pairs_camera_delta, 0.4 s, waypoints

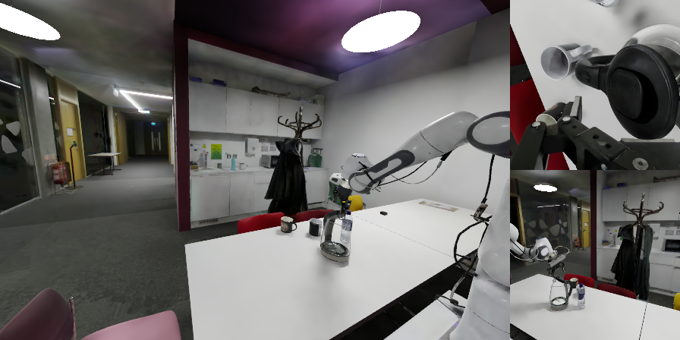R 487 219 1007, -6 86 51, 6 52 -85, 87. Camera 641, 4 -99 -15

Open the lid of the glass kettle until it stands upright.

position x=-2 y=-44 z=+33 rotation rx=-1.3 ry=-1.3 rz=+0.0 grip=-1
